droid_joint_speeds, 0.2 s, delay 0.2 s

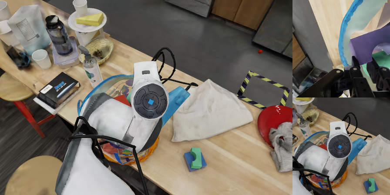R joints 14 -23 3 -143 23 160 -75, 543 169 291, 59 30 -75, -80 36 -48, 20. Camera 147 -10 882, 50 22 -83, 41 -91 0

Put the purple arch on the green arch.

[-0.01, 0.00, 0.01, 0.02, -0.01, -0.02, 0.01, 1.00]
